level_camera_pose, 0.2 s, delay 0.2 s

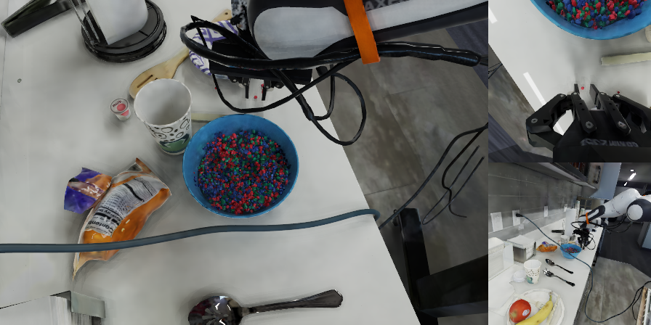R 27 512 409, -1 100 0, -99 -1 15, 27. Camera 539, 1 89 46, 100 -1 0
R507628352499600500401499515027

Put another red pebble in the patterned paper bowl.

R506628352500600500401500515026
